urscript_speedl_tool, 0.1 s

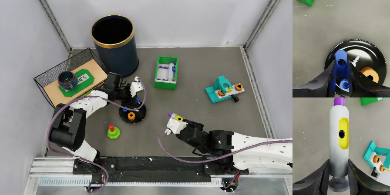R 167 839 317, -32 61 73, 40 -61 68, 32. L -87 889 479, 72 65 26, 29 6 -95, 20. Camera 965, -3 87 48, 100 3 0

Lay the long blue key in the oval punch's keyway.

speedl(in_tool([0.000, 0.000, 0.000, 0.00, 0.00, 0.00]), a=5) # right
rq_move(255) # right
speedl(in_tool([0.190, 0.117, 0.050, -0.62, 0.01, 0.40]), a=5) # left
rq_move(255) # left
